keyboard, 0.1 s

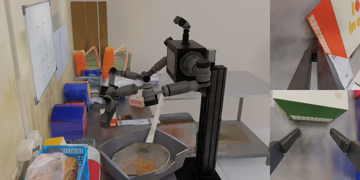R -210 854 1903, -14 86 -49, -96 -24 -14, 63. L -174 860 1666, -5 84 53, 35 -48 80, 0. Camera 885, 0 34 94, 100 0 0

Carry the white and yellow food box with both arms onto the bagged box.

R> s5 L> w4
